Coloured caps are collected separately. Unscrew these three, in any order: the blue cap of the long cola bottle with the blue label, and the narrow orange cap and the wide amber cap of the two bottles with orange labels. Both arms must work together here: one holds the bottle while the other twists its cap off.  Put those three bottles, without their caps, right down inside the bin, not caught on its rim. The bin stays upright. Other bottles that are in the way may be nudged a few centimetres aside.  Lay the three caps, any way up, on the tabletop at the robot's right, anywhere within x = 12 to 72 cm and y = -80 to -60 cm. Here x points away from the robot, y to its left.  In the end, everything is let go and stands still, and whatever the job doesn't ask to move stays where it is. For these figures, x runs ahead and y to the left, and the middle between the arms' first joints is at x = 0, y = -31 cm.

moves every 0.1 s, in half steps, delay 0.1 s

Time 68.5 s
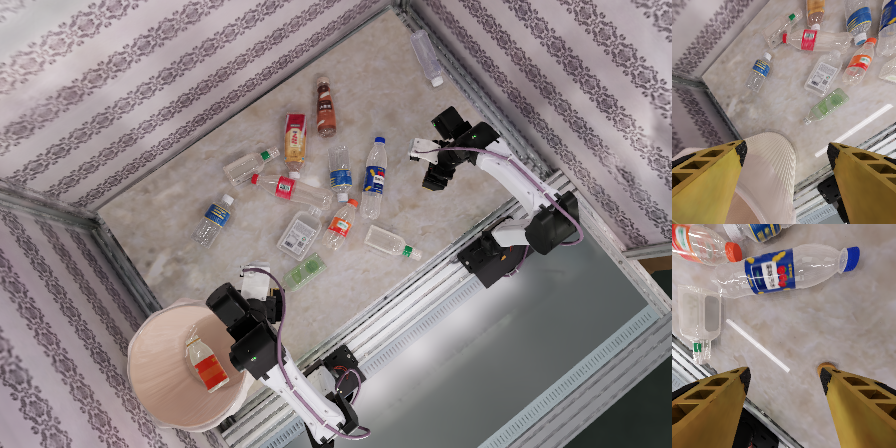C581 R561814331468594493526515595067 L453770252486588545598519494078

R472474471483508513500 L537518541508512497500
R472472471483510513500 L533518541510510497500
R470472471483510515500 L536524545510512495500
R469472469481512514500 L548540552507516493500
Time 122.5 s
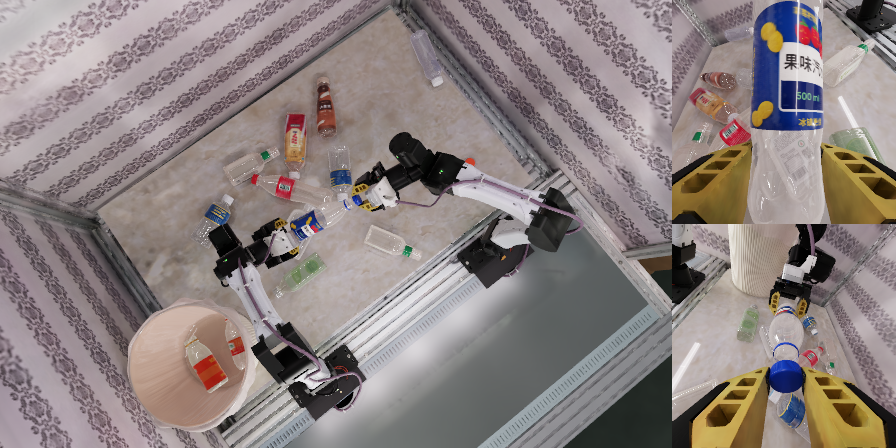C581 R511790306417543463446460575029 L470812289565558549547520414053

hold
hold
hold
hold
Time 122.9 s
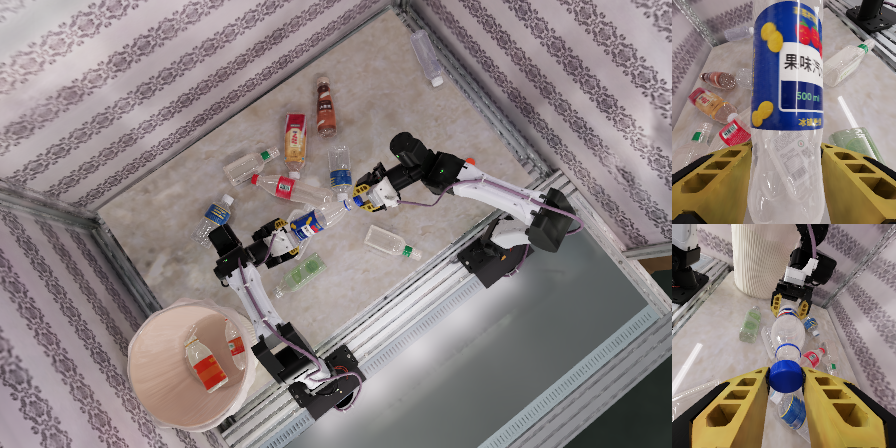C581 R511790305418542462446461574029 L470812289565558549547520414053

R505504508500504496490 L491482489497494506490
R513508515503506494490 L484462481495488510490
R522514524503508490490 L477438468491480515490
R526516528505510488490 L473428460486474517490
R529522531505512486490 L464428455482468517490
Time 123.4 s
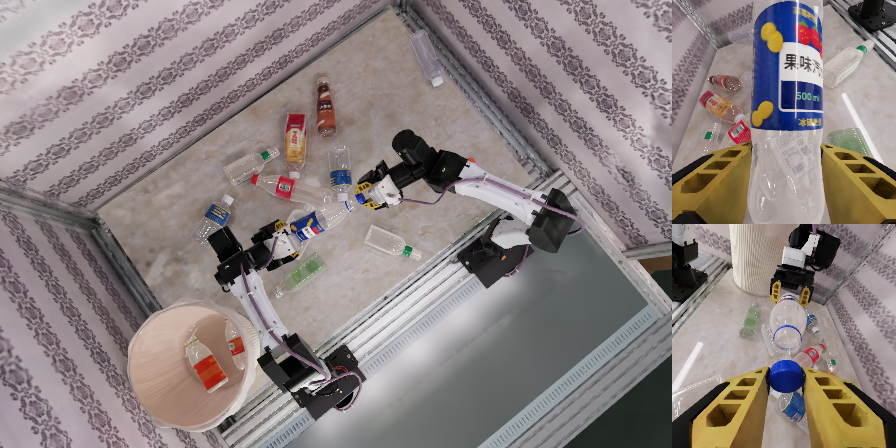C581 R513791308418544464446462575029 L470805286561560552548524416053

R520518522505510488490 L465454469483472511490
R522522524505510486490 L463452469485470513490
R526526528507512485490 L463448465485468515490
R529528535508514483490 L459434458486464517490
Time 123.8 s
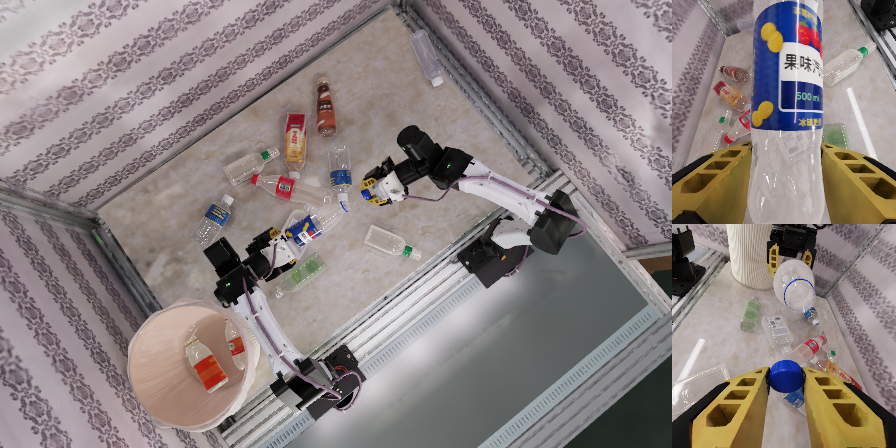C581 R517792310419548467447464577029 L468797280551567555555524420053

R533528537508516481490 L458420454490462521490
R535528535508516481490 L458422450490460521490
R535528535508514481490 L460434450490460519490
R537530535508514479490 L460438448488458519490
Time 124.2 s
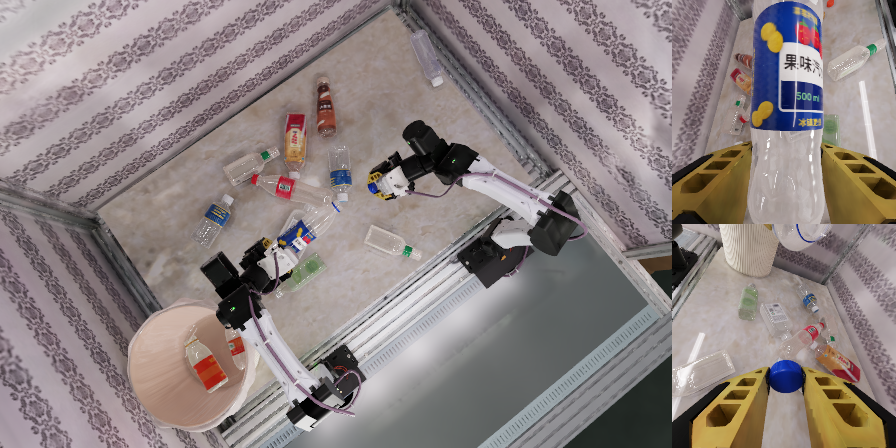C581 R522795315420553473450465579029 L465784273535572560563529428053

R539530536508514479490 L459438444490458519490
R535528531508514479490 L458440450492460519490
R539530532508514479490 L459440444492458521490
R541530534508514479490 L459438440494456522490
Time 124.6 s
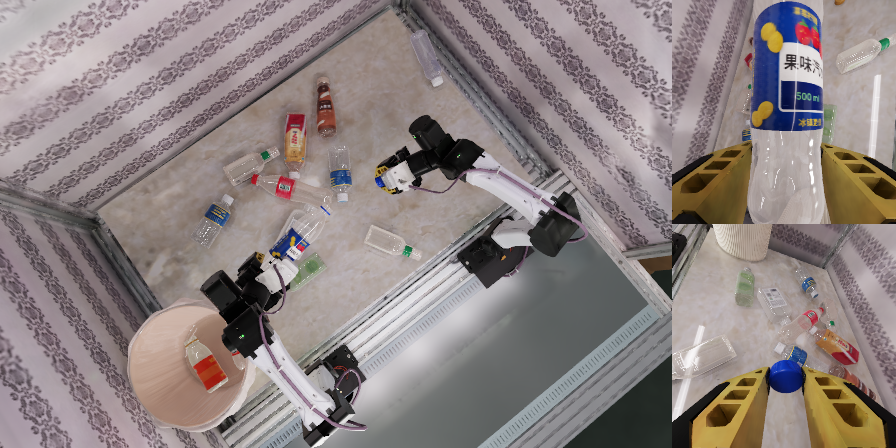C581 R526797320423560478452467581029 L462775265519576562571533438053

R539528534508512481490 L459444446494460522490
R541528534508512479490 L455444440496458524490
R543528532508512477490 L455444436496456524490
R540528530506512478490 L457450442496458522490
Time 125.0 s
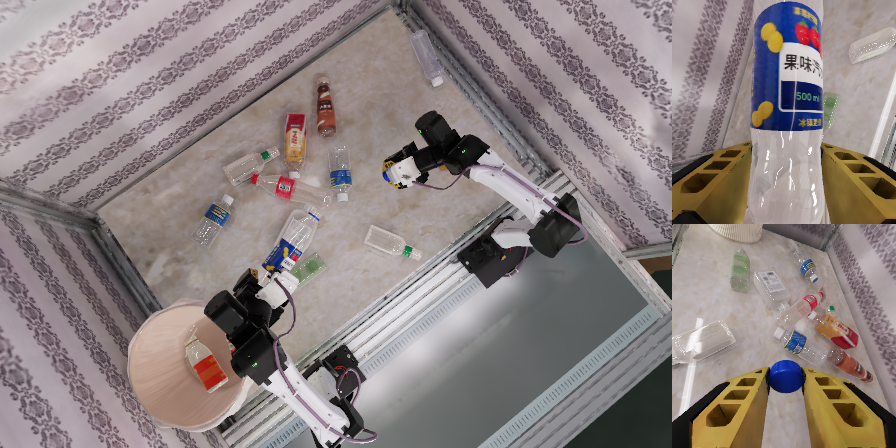C581 R532800325426565484454468583029 L460767256502578563576540448053

R544530530506512476490 L455446438496458524490
R547532532506514476490 L454446434496456526490
R542528528506512478490 L453454440496458524490
R546530530506512476490 L456454434496458526490
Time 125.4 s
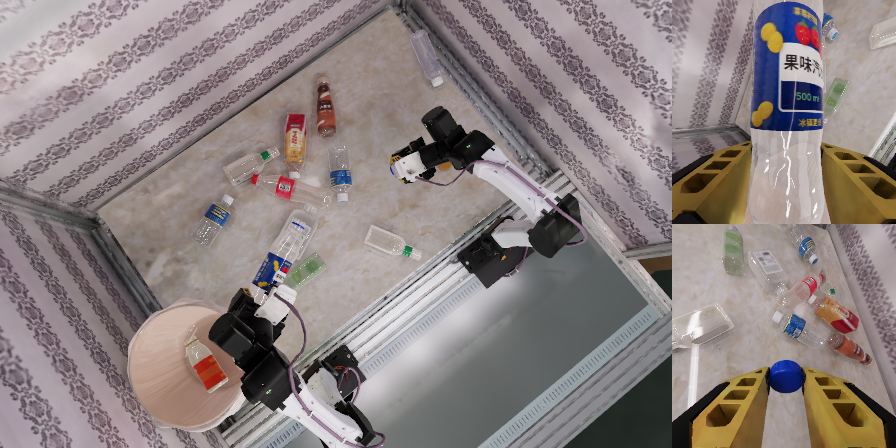C581 R537802329430571490457469585029 L457760246484578561579547460053

R550530530506512476490 L452450428496456528490
R544528528504510478490 L453454438496460524490
R548530528504512476490 L452454432496458526490
R550532530504512474490 L452454426494456528490
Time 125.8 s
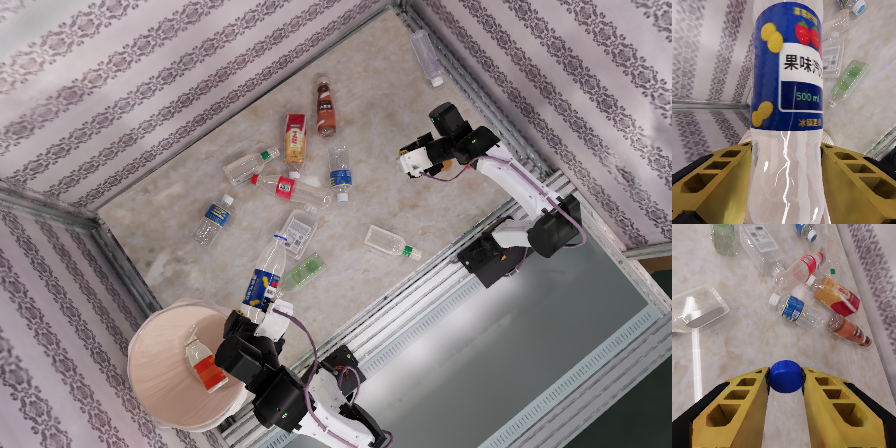C581 R543804334435576495459470586029 L454754236468577555579554471053

R546530526502510476490 L453460436494460526490
R550534528502512474490 L454456432491460529490
R554536529502512472490 L450454423489458529490
R546536524500510474490 L451458436490462527490
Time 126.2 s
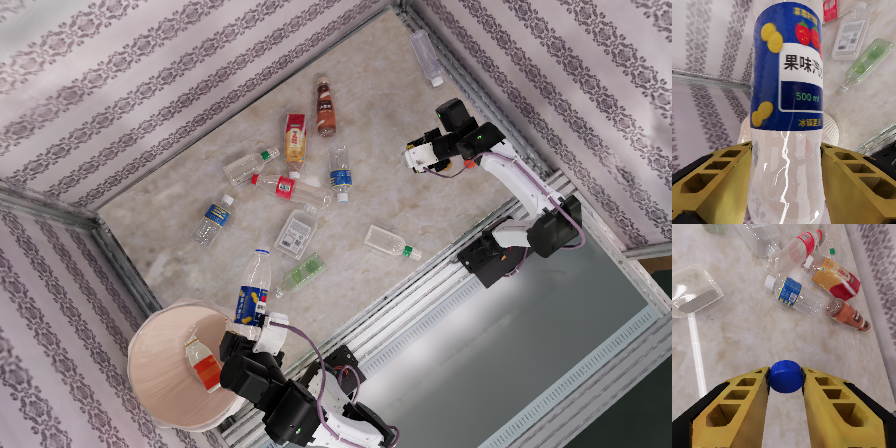C581 R548805338439580501462470587029 L451751227453575546578560482053

R552538527500512472490 L452456430485462529490
R556540531500512472490 L453456422483460531490
R548540526498510474490 L456458432486464527490
R552542527496510472490 L456454426481464528490
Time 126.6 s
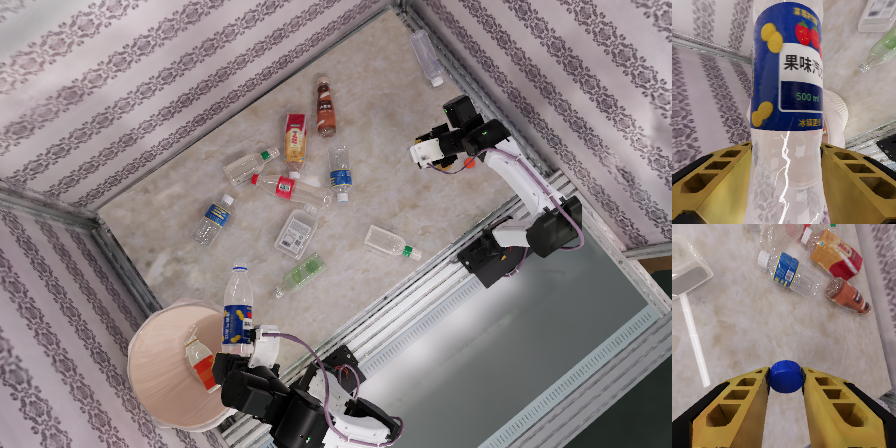C581 R555807343446584507465470589029 L447748217440573533575566491053

R556544529497512470490 L455452420477462528490
R548540522496510474490 L458456432482466525490
R556542525496512472490 L454458424476464524490
R560544527497512470490 L453456418472462524490
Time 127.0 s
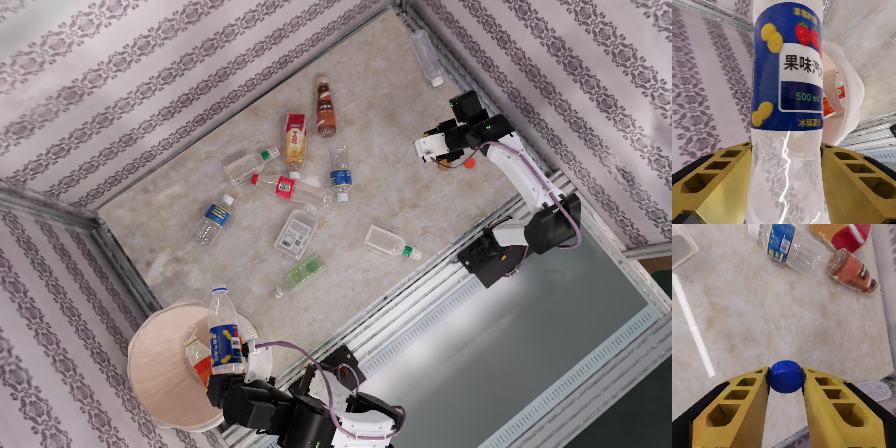C581 R561809347452587511467471590029 L444744207431570519570571496053

R552540523496510474490 L458460428476466520490
R556544523496510472490 L450464427471468515490
R560544525497510470490 L441470423465466511490
R570550530497512466490 L423490421456466502490
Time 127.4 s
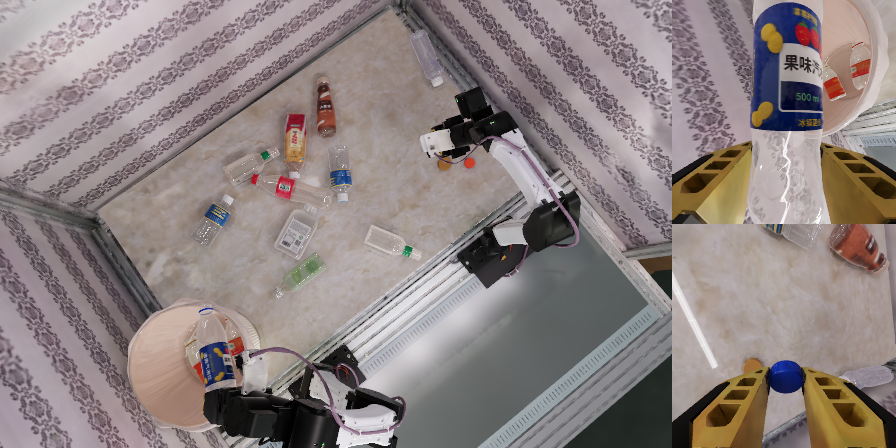C581 R567811351459590515470472591029 L442742198426567502567574497053

R575552533495514465490 L412508426450470494490
R572550530497514466490 L410526450455480488490
R570548528497512468490 L410542468459484482490
R556544523496510472490 L417536481467488487490
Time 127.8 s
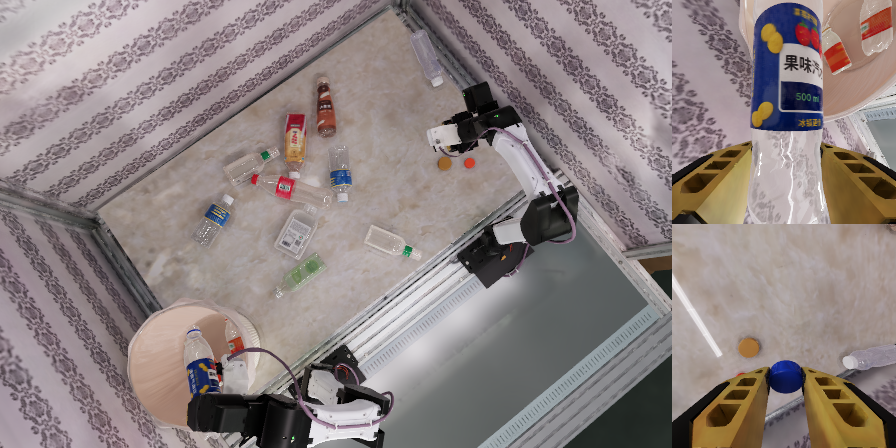C581 R576815356470594518474474593029 L434747191434573483575565489053

R552546523496508474490 L424538497473494490490
R550548522496508474490 L427544508477496488490
R552548523496508474490 L431550514479498488490
R541542518498508480490 L439532507482496494490
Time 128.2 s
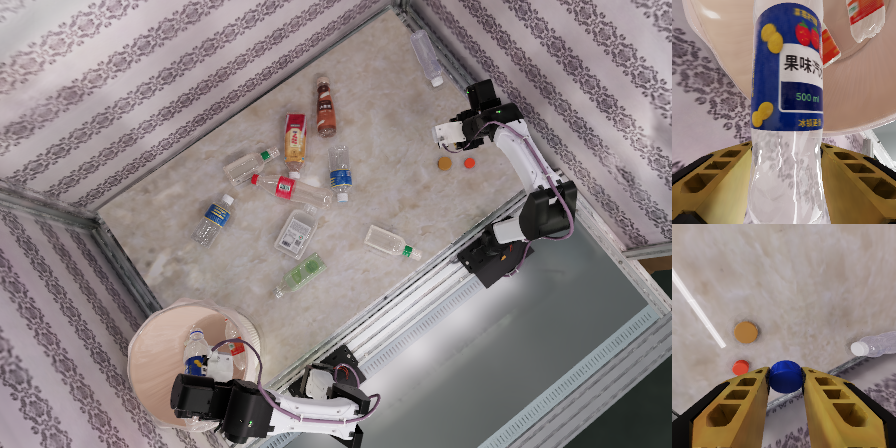C581 R582819359479596518475477594029 L427758193446580475584551481053

R538544519498506480490 L441542509484494495490
R540550520498506480490 L443548513487494493490
R544560520496508478490 L442564519485496487490
R539556513496506480490 L445548513489494493490
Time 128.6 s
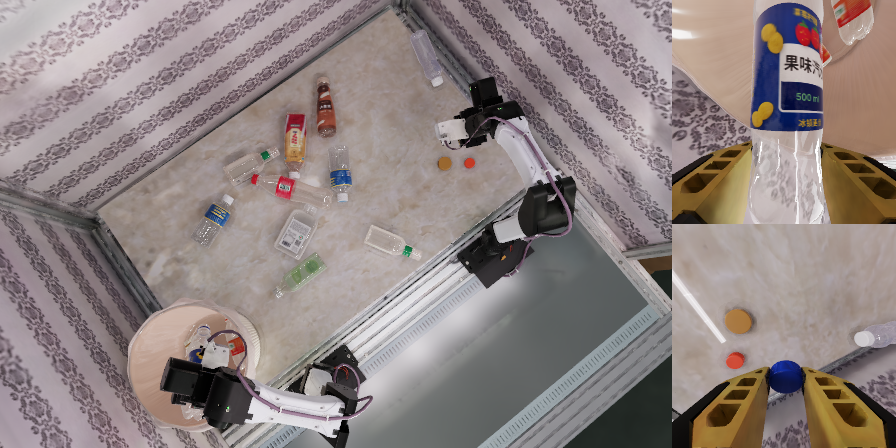C581 R586821362484597520477477595029 L424767196455585473589540475053

R538562507496506480490 L447554507491492493490
R536568505496506482490 L451560506491492493490
R540576505494506481490 L451578508491494487490
R534566503494506481490 L453562508493494491490
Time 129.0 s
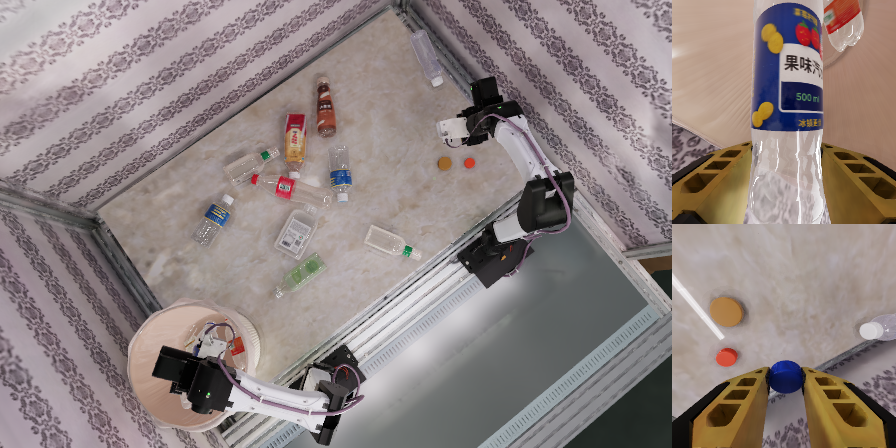C581 R589825364488597521479477595029 L421776198464588471592529473053

R528568502493504483490 L455564508497494492490
R524570500495502486490 L457568506499494492490
R522578496493502485490 L461582505499494486490
R523570494493502485490 L462572503497494488490
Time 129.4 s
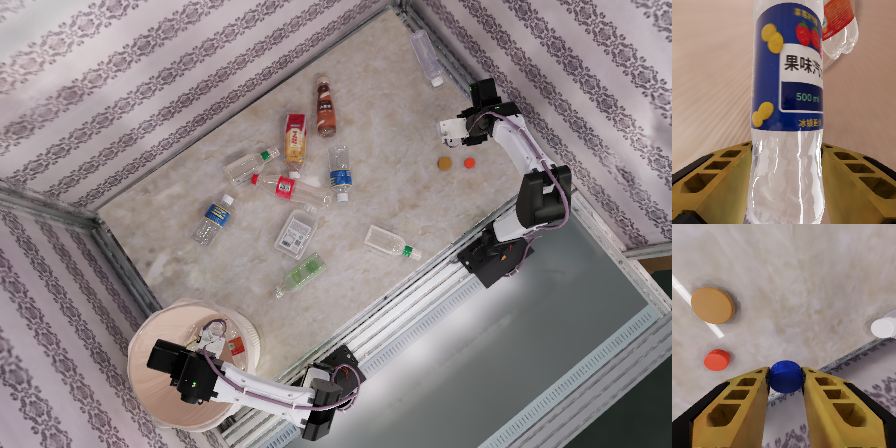C581 R590830366490597521479477595029 L419787199473591470594519473053

R521564494495502488490 L462562499499494492490
R519558494495502488490 L464554493498492496490
R519560492493502487490 L467552489498492496490
R519558490493502487490 L469548491499494494490
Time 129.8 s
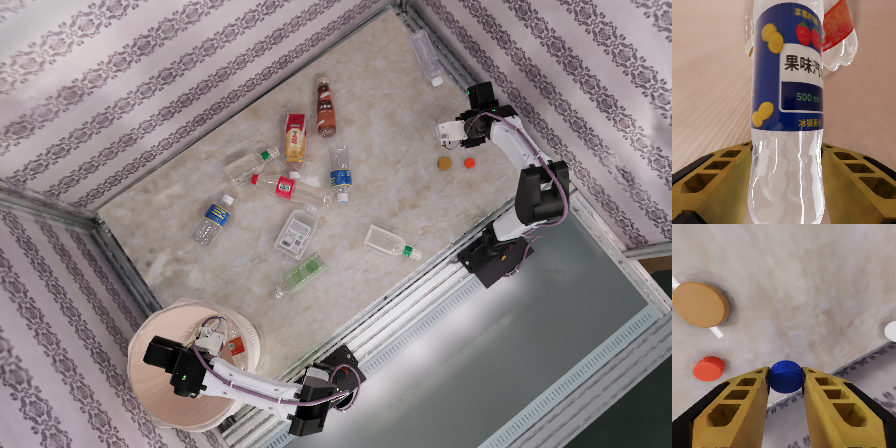C581 R591835366490597522479477595029 L418796200479593471596513474053

R519554488493502487490 L469542491496496496490
R519552486493502487490 L471538491496496498490
R519548488493502487490 L475536490496496498490
R519550486491502487490 L475534488496496496490
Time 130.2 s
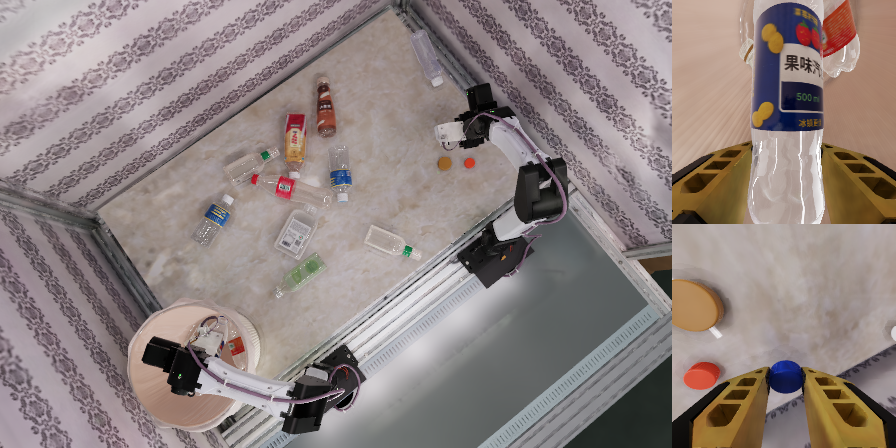C581 R591837366490597522479476595029 L417800200482594472596511475053

R519550484491502487490 L475534488494496495490
R520550482491502487490 L475534488494496495490
R520548482491502487490 L477530488494498495490
R519544484491502487490 L479524488494498497490
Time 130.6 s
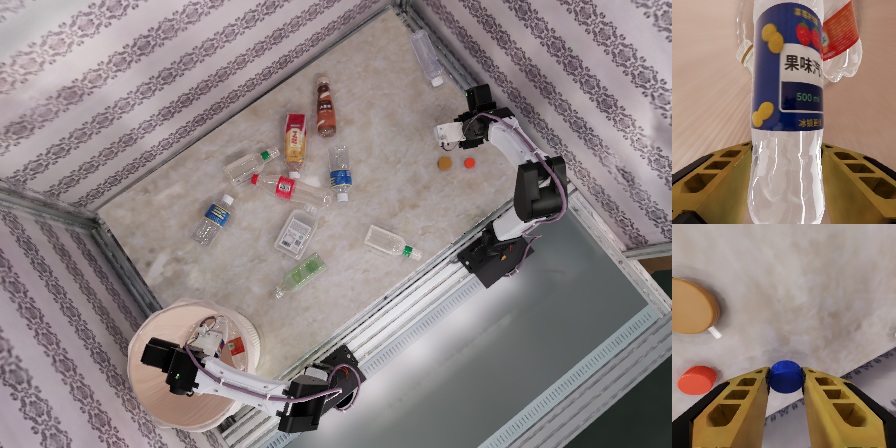C581 R591839367490597522479476595029 L416803200484595473597509476053

R519542484491502487490 L481520488494498497490
R520540482491502487490 L481518488494498497490
R520540482491502487490 L483518488492498497490
R518534483491502489490 L481518488492496499490
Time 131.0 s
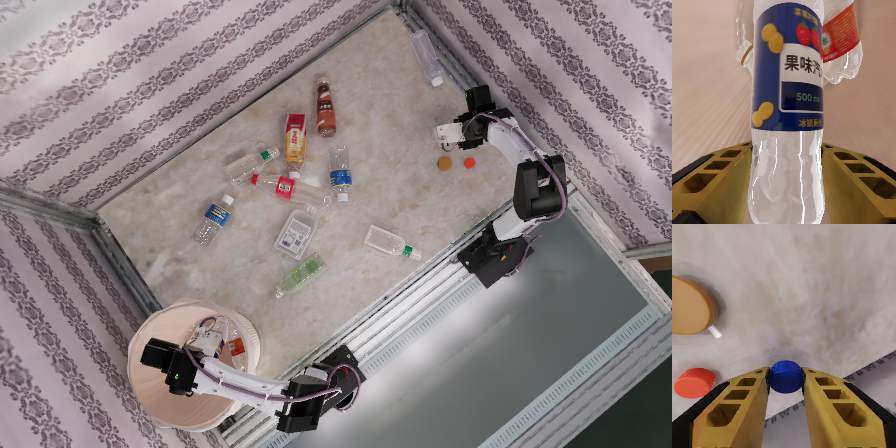C581 R591841366492597521479477595029 L416804200484595473597509475053

R511518491497502494490 L483514488494498499490
R504506498 L489506491
L495500492
L497498494
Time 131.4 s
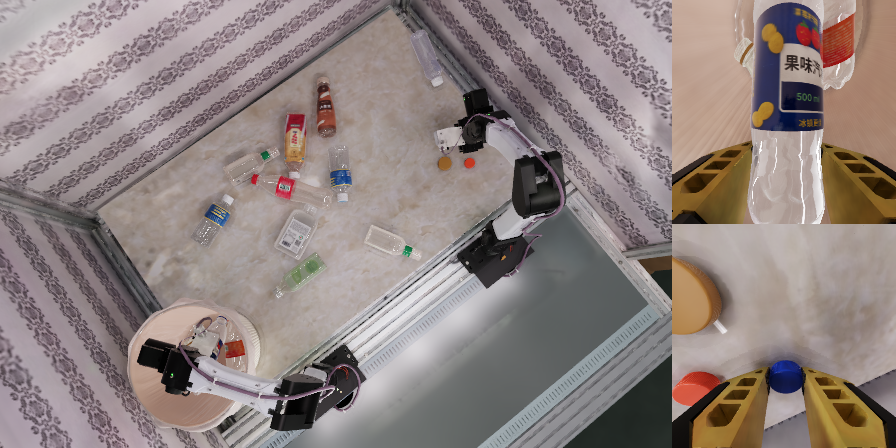C581 R593844364496598519479481596029 L414806200486595473597508476053

L498498496
hold
hold
hold
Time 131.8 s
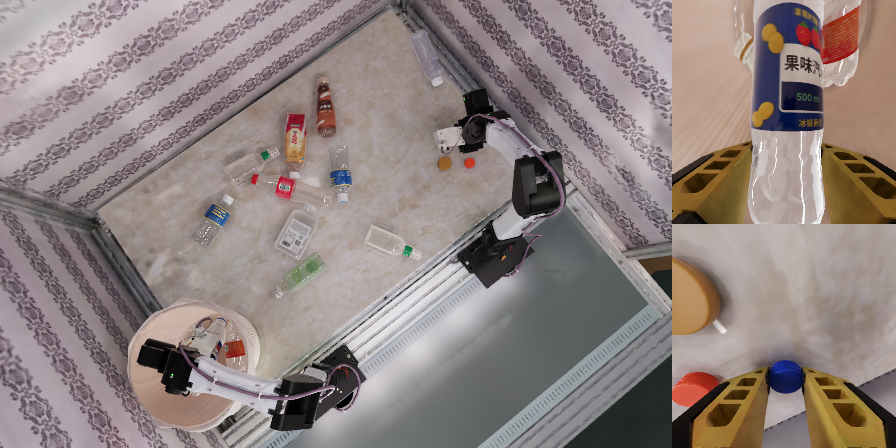C581 R593844365496598519479481596029 L414806199485595471597508476053

hold
hold
R500498500500500500519 L502500500500500500526
R500498500500500500519 L502500500500500500526
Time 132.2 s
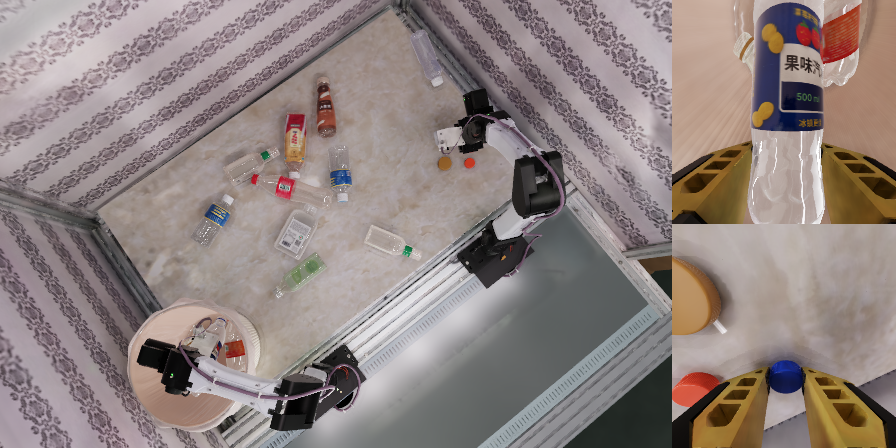C581 R593844364496598519479481596029 L414806199485595471597508476054

R500498500500500500517 L502500500500500500523
hold
hold
hold
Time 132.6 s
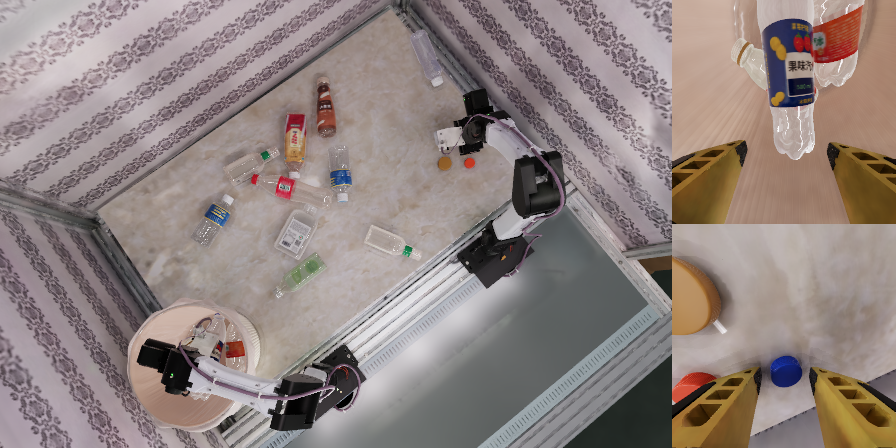C581 R593844364496598519479481596046 L414806199485594471597508476078

R500488500 L501482506503500506500
R500480500 L499462512509502513500
R500468502 L500432520516504521500
R500454504 L500404526523506532500
R500448504 L499394530525508536500
R497442506 L503388532527510536500
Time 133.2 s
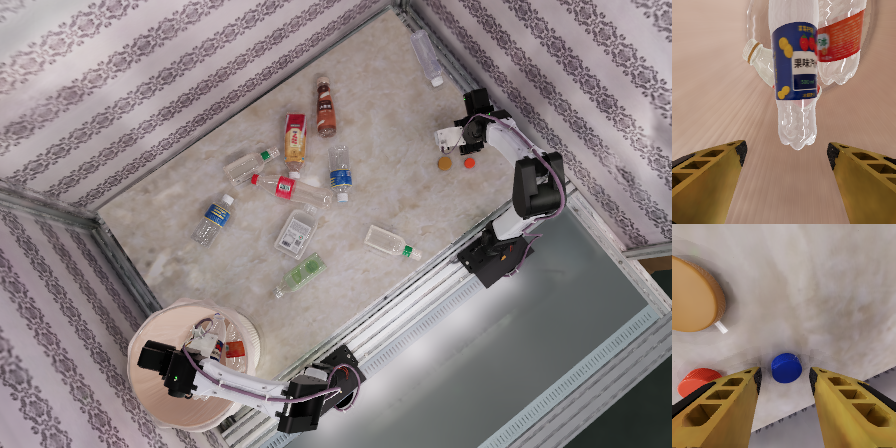C581 R593842364496598519479481596046 L413800200478594474596516476078

R500442500 L507392537529512535500
R500448498 L507404535527510531500
R500446496 L511398535527512532500
R500446496 L513394535529512535500
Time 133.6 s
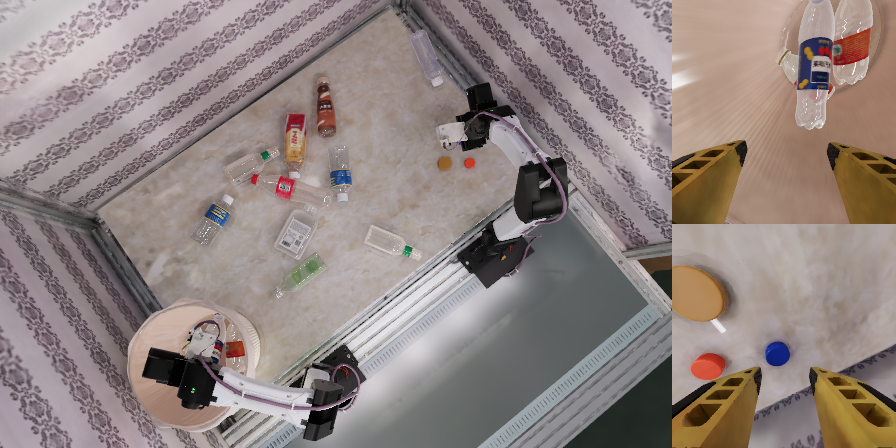C581 R593836365495598520479479596046 L413787202462591484591534476078

R500448496 L513400535527512532500
R500446496 L515394537529512535500
R501444494 L515390539529514537500
R500448496 L515398537529514535500
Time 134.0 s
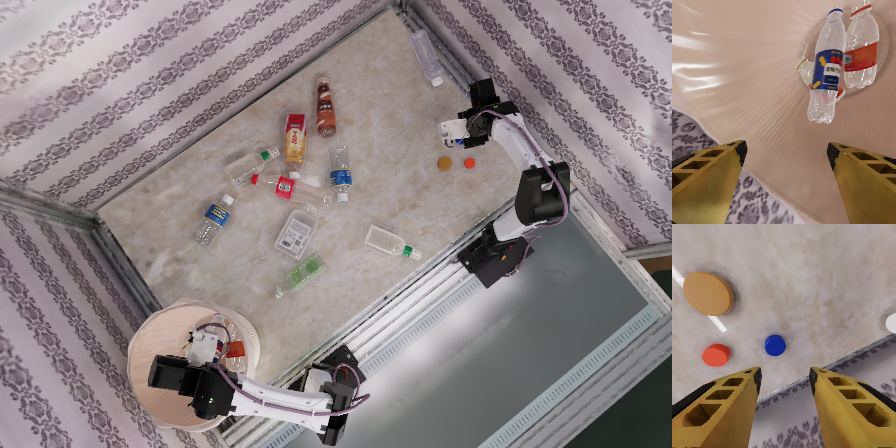C581 R593831366495598520479480596046 L414775205450586494585548477078

R500446496 L517392540529514537500
R503446494 L515390539531514537500
R503448494 L511390539529514539500
R503458492 L509412533525512530500
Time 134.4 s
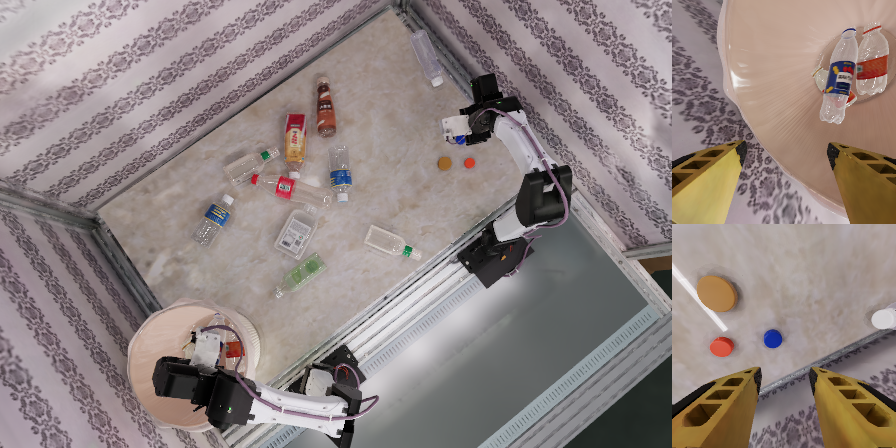C581 R593825366495598520479480596046 L416764208440580503577560478078

R501462492 L509418531523512530500
R501464492 L505420531523510530500
R500462496 L506418529521510530500
R500464498 L504414528521510532500
